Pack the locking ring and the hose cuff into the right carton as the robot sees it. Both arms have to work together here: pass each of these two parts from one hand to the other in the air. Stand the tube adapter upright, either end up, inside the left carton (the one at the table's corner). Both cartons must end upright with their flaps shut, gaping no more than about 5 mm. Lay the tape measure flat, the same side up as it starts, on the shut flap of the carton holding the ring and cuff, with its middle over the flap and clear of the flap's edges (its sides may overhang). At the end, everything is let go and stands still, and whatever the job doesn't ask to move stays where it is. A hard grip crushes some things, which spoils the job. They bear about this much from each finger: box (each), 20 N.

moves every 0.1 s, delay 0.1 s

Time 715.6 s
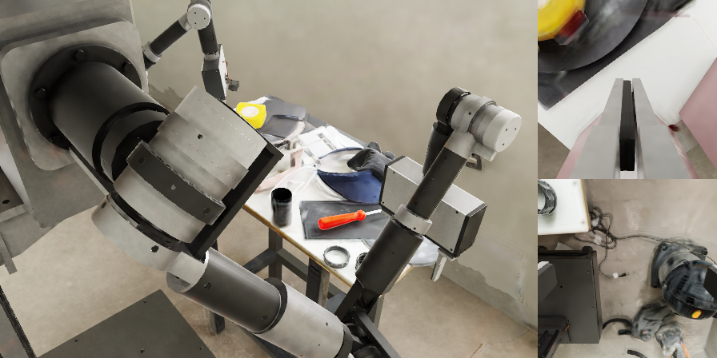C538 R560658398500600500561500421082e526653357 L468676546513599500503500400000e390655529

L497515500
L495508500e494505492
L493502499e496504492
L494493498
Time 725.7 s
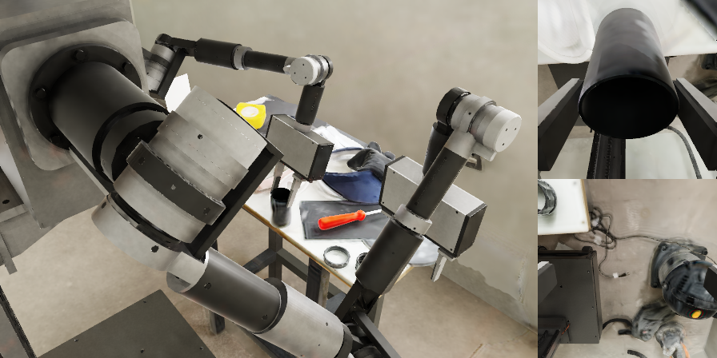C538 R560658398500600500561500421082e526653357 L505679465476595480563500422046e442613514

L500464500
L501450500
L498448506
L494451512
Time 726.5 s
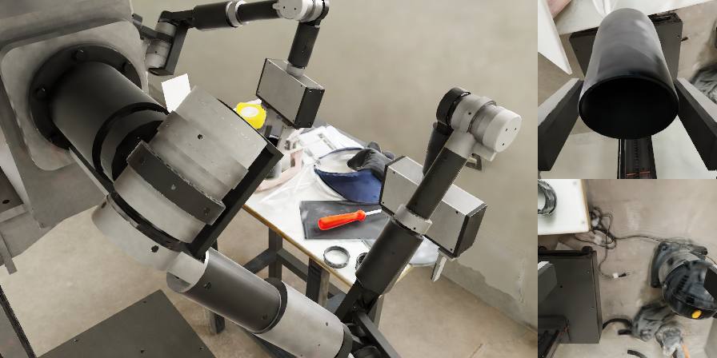C538 R560658398500600500561500421082e526653357 L498650475472595485547500412046e443604524

L463501550500525500490
L463501551500526500490
L463502552500526500490
L463502552500526500490e471522527
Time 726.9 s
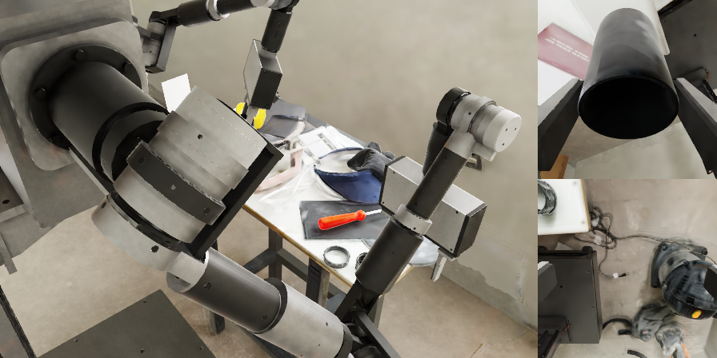C538 R560658398500600500561500421082e526653357 L483649496469595496508499400046e434610539

L463501552500526500490e469525522
L463502549499525500490
L462501552501525500490
L462501552501526500490e461513530
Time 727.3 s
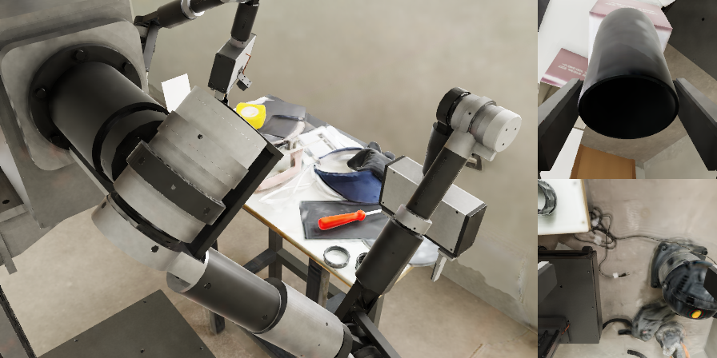C538 R560658398500600500561500421082e526653357 L467650517471595508468498405046e420617551

L465502548500524500490e461516523
L468504541499521500490
L472506537501513500490
L475509532501507501490e467511514
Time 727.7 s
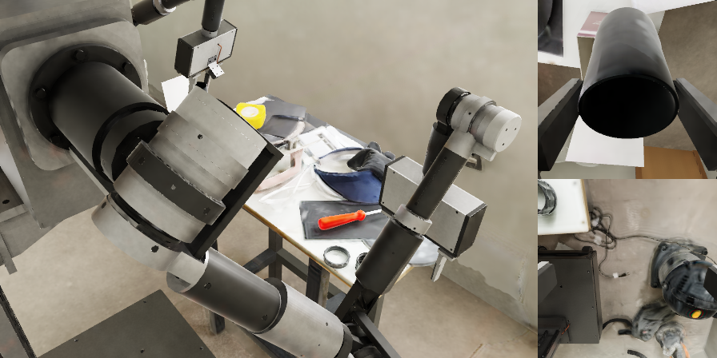C538 R560658398500600500561500421082e526653357 L453650537476595518439499421046e404620563

L482509523500503501490e475516503
L487509514
L493504507
L498501502
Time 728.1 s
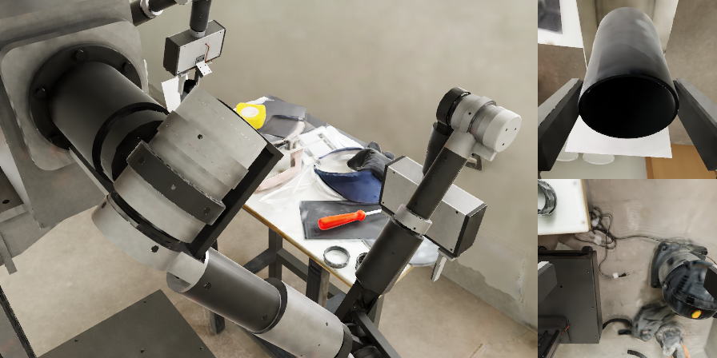C538 R560658398500600500561500421082e526653357 L445654546476595520435499424046e395623567

hold
hold
L501508500
L501516500500500499490
L500526500
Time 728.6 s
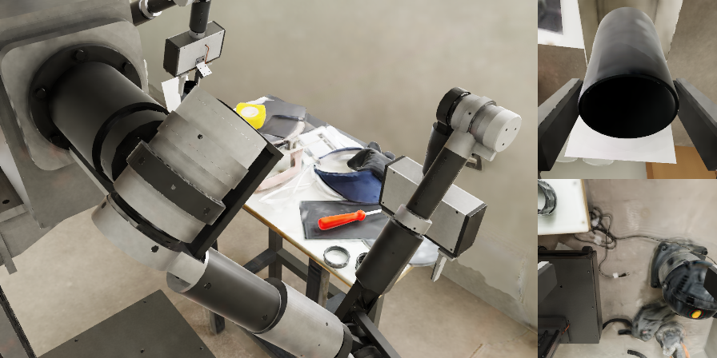C538 R560658398500600500561500421082e526653357 L446656546477595519435500424046e393624567

L499533501e487523488
L498536500e487527484
L499536497
L499529499
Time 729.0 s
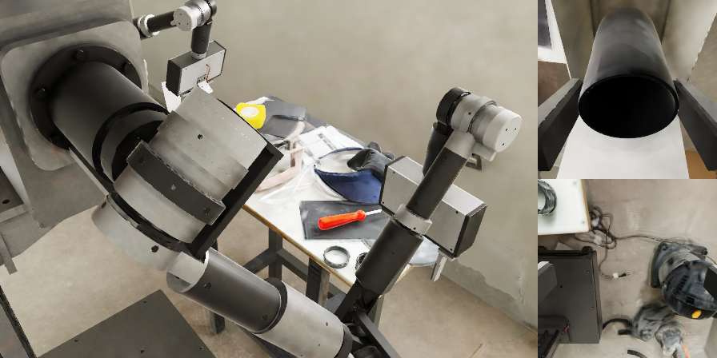C538 R560658398500600500561500421082e526653357 L446669546477595520435500424046e388632563

L498524500
L499517500e494517486
L499512500e496518483
L500507497499500500514
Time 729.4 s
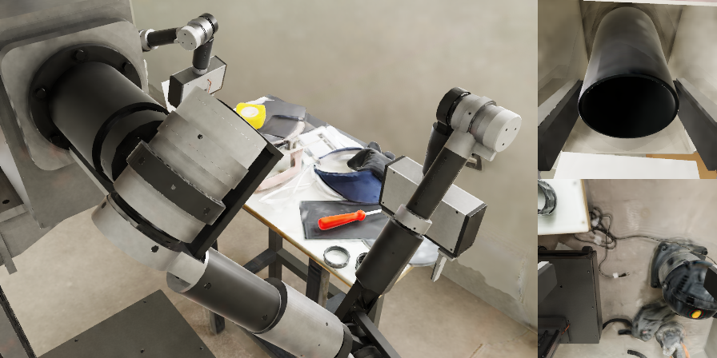C538 R560658398500600500561500421082e526653357 L445678547477595520435500424046e385636561

L500501500500500500507
hold
L500500500500500500495
hold
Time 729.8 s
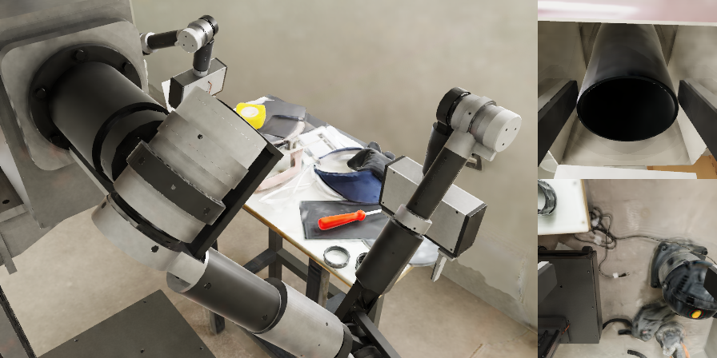C538 R560658398500600500561500421082e526653357 L446679546477595520435500424054e385638559

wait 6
L500491500
L500481500
L499471501499500500500
L499464502498500499500e511498497
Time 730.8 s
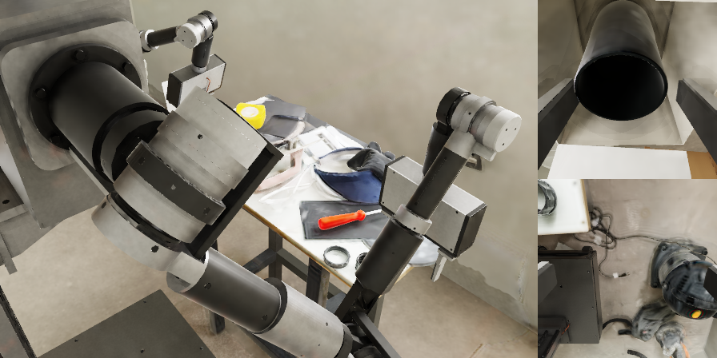C538 R560658398500600500561500421082e526653357 L445674546476595519435499424053e386637559

L494460508491500498460e503497501
L488458511485501497460
L487459515486500497481
L488463514487500497492
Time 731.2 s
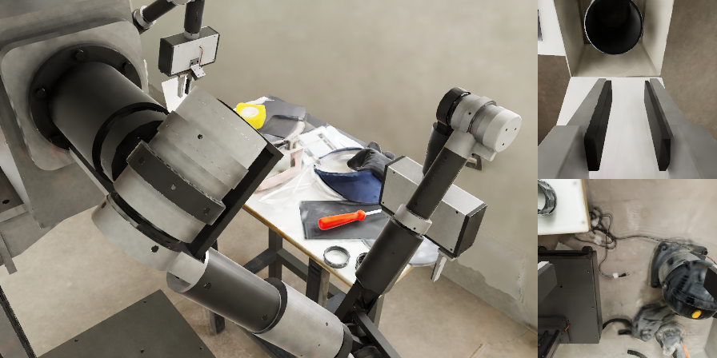C538 R560658398500600500561500421082e526653357 L441658549478597505434489426015e386635561

L482478519491500499500
L476491524495500500500e473489520
L473499526497500502500e467489521
L472502527499499503500
